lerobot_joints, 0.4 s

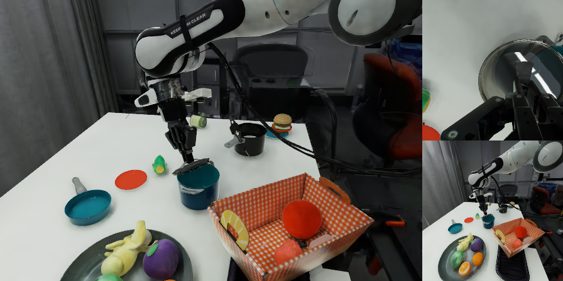R joints -23 62 2 -54 7 94 -73, 640 -215 101, -31 28 -91, -70 58 42, 11. Camera 482 403 511, 13 -86 -49, -99 -14 -1
{"j1.pos": -23.0, "j2.pos": 62.4, "j3.pos": 2.3, "j4.pos": -54.4, "j5.pos": 6.9, "j6.pos": 94.3, "j7.pos": -73.4, "grip.pos": 13}

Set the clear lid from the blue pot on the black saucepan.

{"j1.pos": -23.2, "j2.pos": 56.4, "j3.pos": 2.0, "j4.pos": -59.3, "j5.pos": 6.7, "j6.pos": 94.6, "j7.pos": -73.1, "grip.pos": 0}
